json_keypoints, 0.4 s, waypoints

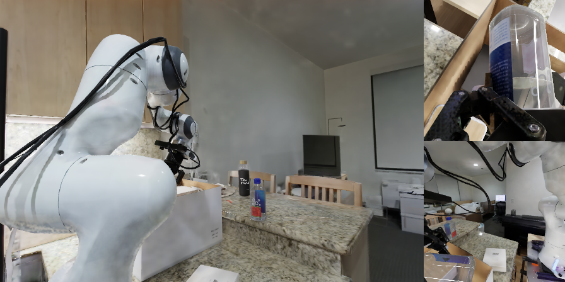R 354 392 282, -58 -9 -81, -42 89 20, 70. Camera -90 -342 455, 72 70 2, 70 -72 -3
{"arm": {"points": [423.6, 403.5, 378.9, 372.6, 352.8, 272.9, 335.0, 432.2, 291.0]}}

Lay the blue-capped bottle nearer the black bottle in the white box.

{"arm": {"points": [408.5, 398.3, 317.7, 349.0, 364.3, 216.1, 329.1, 409.0, 225.0]}}
